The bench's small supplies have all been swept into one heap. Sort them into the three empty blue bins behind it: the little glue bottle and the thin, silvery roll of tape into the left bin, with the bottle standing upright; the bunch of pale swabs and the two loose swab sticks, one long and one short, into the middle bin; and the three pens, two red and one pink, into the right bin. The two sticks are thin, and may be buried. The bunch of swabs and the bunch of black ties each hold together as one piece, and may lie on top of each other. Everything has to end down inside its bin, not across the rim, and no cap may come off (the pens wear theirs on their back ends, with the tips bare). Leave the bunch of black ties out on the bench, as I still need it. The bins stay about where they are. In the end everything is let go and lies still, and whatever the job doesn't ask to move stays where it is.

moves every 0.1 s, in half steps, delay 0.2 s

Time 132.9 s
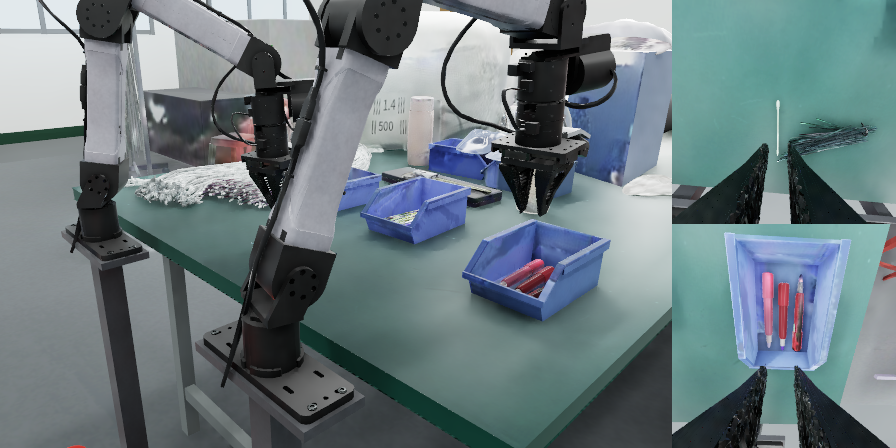C519 R567555424508599507568500427028 L473571483505600504579499438021

hold
hold
hold
hold
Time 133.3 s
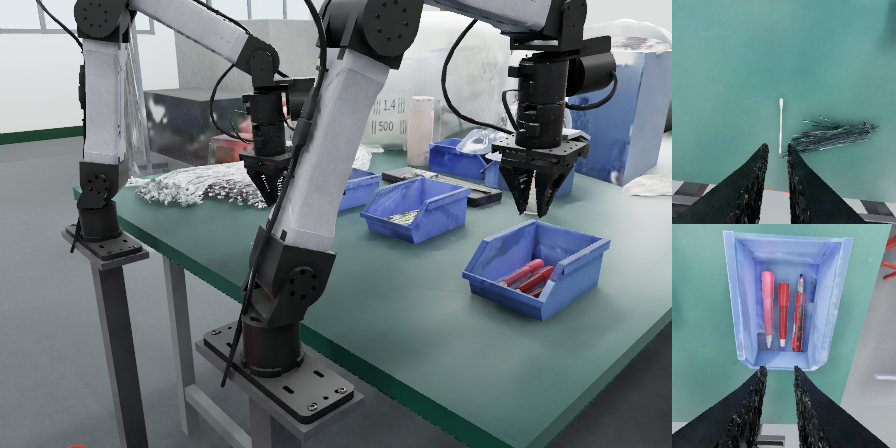C519 R567555424507599507568500427028 L472571483504600505579500438021

hold
L503518497
L503536497
L506552495
L517556498
L526554499502500493500
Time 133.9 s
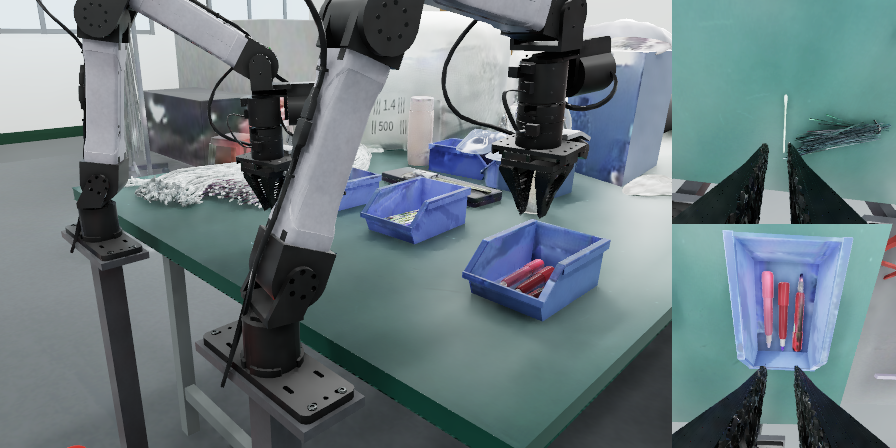C519 R567555424507599507568500427028 L470573483501600504579502438021

L528552502500500494500
L527542500
L524538503
L521536503
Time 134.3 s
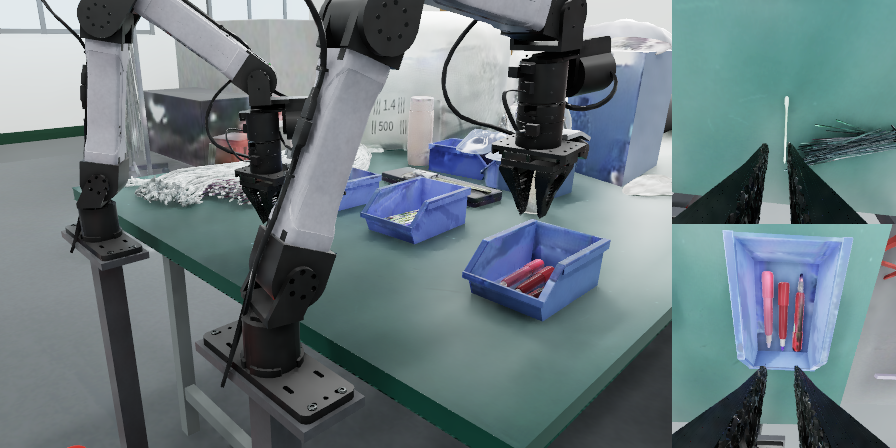C519 R567555424507599507568500427028 L470580482502600504578501438021

L518538503
L518540503
L518538503
L518538503
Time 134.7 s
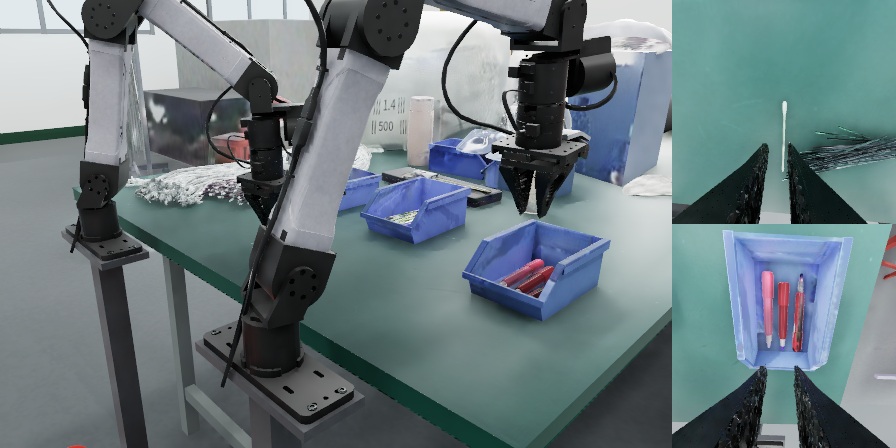C519 R567555424507599507568500427028 L470582482502600504578501438021

L518532503
L515528502
L515522502
L513522502
